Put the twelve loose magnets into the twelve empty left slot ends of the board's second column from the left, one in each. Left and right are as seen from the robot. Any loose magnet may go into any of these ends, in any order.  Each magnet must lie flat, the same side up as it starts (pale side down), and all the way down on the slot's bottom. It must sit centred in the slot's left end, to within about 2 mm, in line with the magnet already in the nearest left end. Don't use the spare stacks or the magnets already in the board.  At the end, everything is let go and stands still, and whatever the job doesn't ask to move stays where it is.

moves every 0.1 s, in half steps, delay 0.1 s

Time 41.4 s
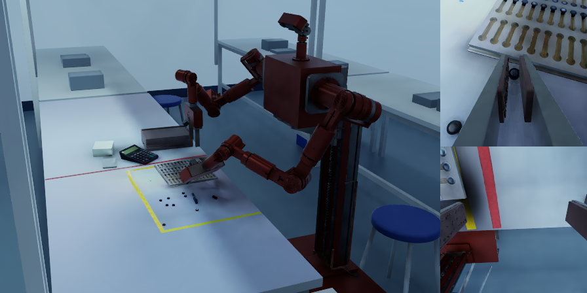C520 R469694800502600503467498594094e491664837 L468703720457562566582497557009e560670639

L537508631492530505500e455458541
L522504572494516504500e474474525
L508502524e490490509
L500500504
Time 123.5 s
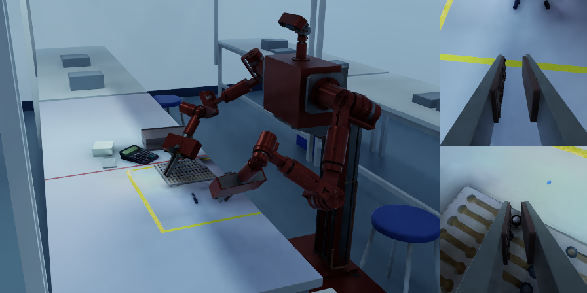C520 R443704725458571443420501560009e489664834 L501681623466571562588501547015e584661585

R500504500
R500504500
R500504500
hold
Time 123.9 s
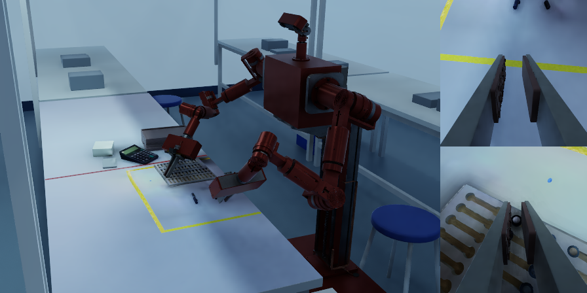C520 R443705726458571443420501560009e490664834 L501681623466571562588501547015e584661585

hold
hold
hold
R500500500500498500514
R500500500500500500506
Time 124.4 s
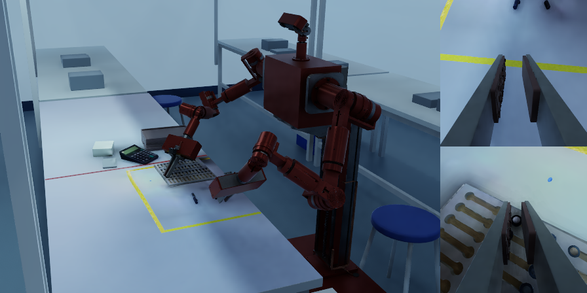C520 R443705725458570443420501560012e490664834 L501681623466571562588501547015e584661585

hold
hold
R497490497497500501500
R495480492
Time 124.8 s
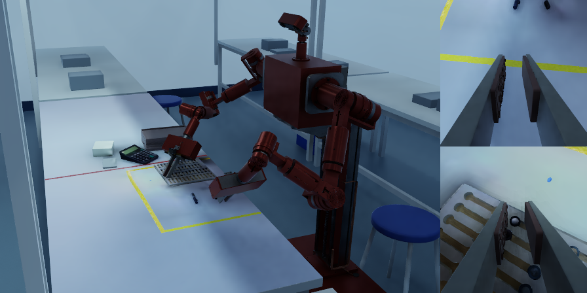C520 R443704725457570443420501560015e489664834 L501681623466571562588501547015e584661585

R499476497
R503474503503500499500
R502482505
R499492502
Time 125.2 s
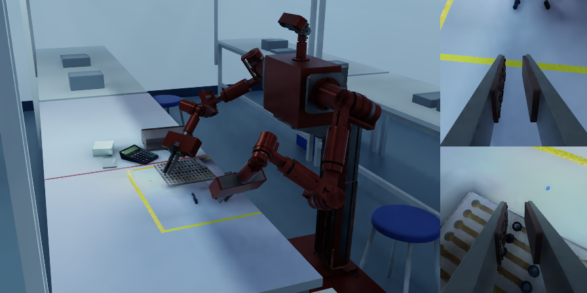C520 R443700725458571443420500560015e488663833 L501681623466571562588501547015e584661585

R500500500
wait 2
R502498505e502502505
R505496515499498497500e511506510
R511492528500496494500e520512520
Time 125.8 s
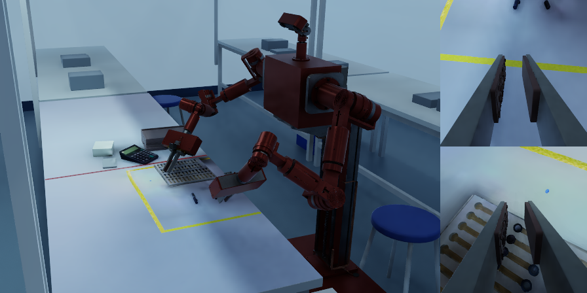C520 R444699726459571443420501559015e489663834 L501681623466571562588501547015e584661585

R516486542499496491500e528516527
R519480554498494493500e536520535
R520478567498490493500e542520541
R521474576498488493500e545516544
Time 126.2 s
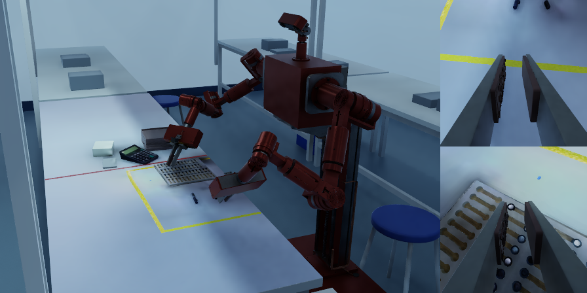C520 R447695735464572440417505556015e495666840 L501681623466571562588501547015e584661585

R521468582497488497500e547512545
R523464587497488501500e550510548
R523464587499488504500e547504547
R523466583500486504500e542500543
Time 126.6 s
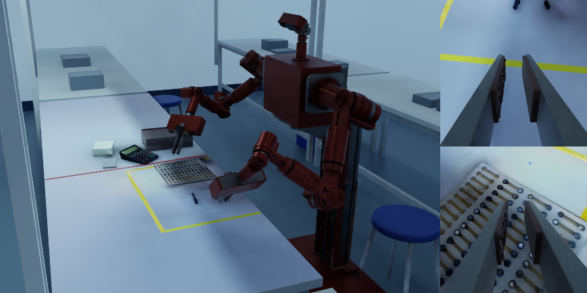C520 R452687756471571436411506546015e506669851 L501681623466571562588501547015e584661585

R524470575502486507500e537498537
R520472563502488507500e531496533
R516480549502492505500e523496525
R509488529e514498514
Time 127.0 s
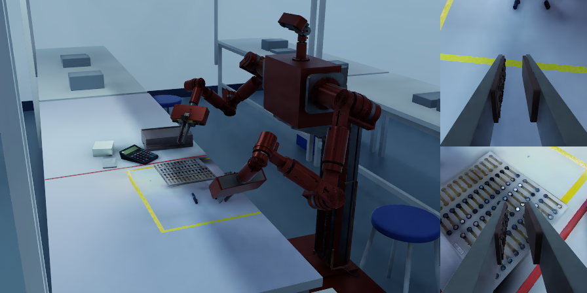C520 R456680769474571434407501538015e512668857 L501681623466571562588501547015e584661585

R503496510e506500507
hold
hold
hold
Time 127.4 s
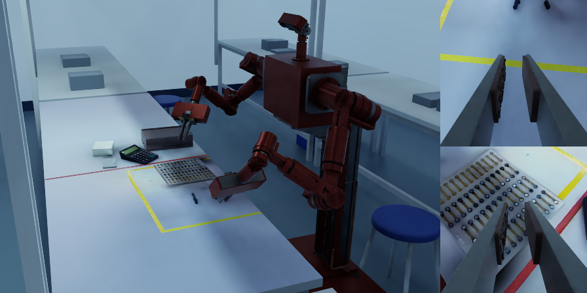C520 R457680771474571434407500538015e513668858 L501681623466571562588501547015e584661585

hold
hold
hold
hold
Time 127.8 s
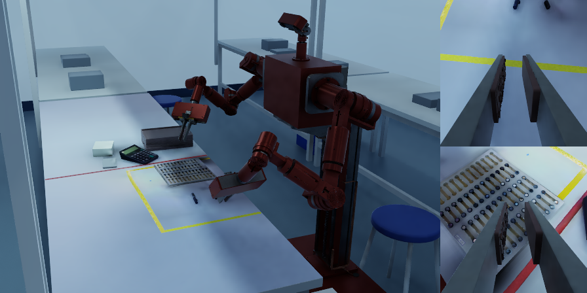C520 R457680770474571434407500538015e513668858 L501681623466571562588501547015e584661585

hold
hold
hold
hold
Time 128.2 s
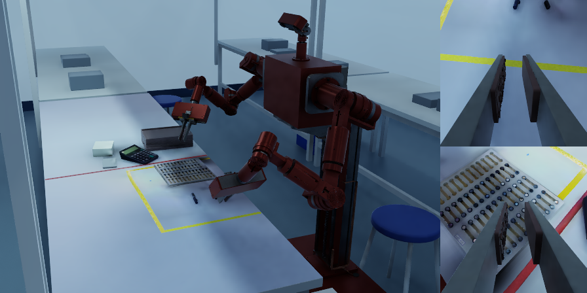C520 R457680770474571434407500538015e513668858 L501681623466571562588501547015e584661585

hold
hold
hold
hold
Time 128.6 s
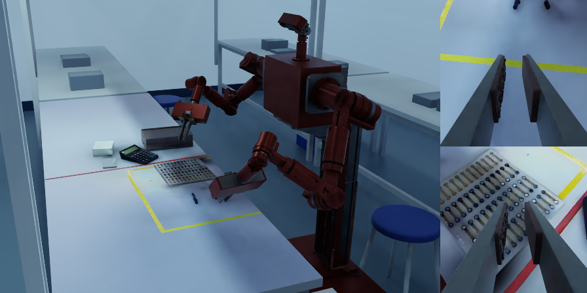C520 R457680770474571434407500538015e513668858 L501681623466571562588501547015e584661585

done
